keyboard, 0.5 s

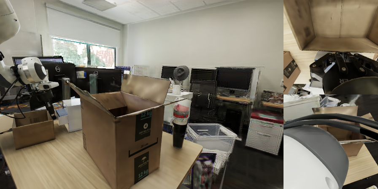R -512 320 771, 23 97 6, -62 10 78, 15. Camera 406, 1 21 98, 100 -4 0

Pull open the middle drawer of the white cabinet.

> a26 r1 s20 k2 e1 j3 z24
